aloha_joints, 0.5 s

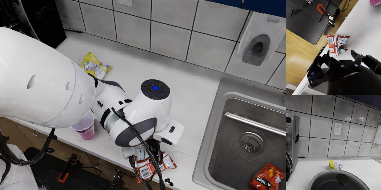R joints -34 -9 1 -161 0 152 19, 313 -207 111, -1 0 -100, 81 59 -1, 87. Camera -6 -304 873, 56 23 -80, 38 -93 0
[-0.595, -0.152, 0.014, -2.801, -0.009, 2.650, 0.328, 1.00]

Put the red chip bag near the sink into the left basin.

[-0.599, -0.034, 0.001, -2.809, -0.014, 2.775, 0.336, 1.00]
